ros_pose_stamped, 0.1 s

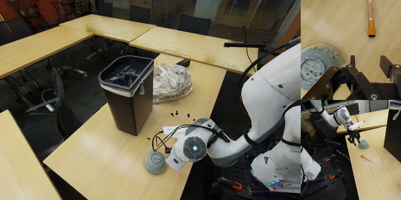R 464 39 107, 13 -42 -90, -94 -33 2, 45. Camera 490 424 838, 20 -68 -70, -96 -27 -1
pose: {position: {x: 0.4640, y: 0.0388, z: 0.1067}, orientation: {x: 0.795, y: -0.563, z: 0.179, w: 0.137}}
gripper: {position: 0.0451}

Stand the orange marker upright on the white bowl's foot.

pose: {position: {x: 0.4640, y: 0.0019, z: 0.1100}, orientation: {x: 0.814, y: -0.570, z: 0.086, w: 0.067}}
gripper: {position: 0.0453}
